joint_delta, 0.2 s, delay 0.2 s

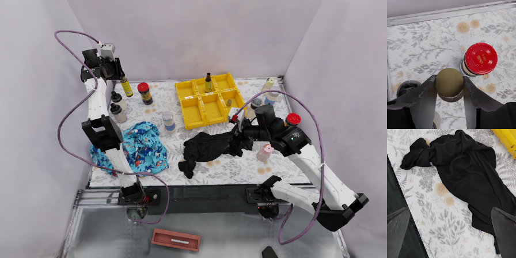R joints 34 53 66 -51 -27 -19, 168 -112 268, 33 75 -57, 91 -40 -1, 90. L joints 16 120 126 -40 23 11, 557 405 275, 84 -16 -51, -16 -99 5, 28. Camera -188 19 949, 51 2 -86, -1 -100 -3

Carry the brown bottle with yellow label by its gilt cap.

R500500500500500500501 L469212261497568540472
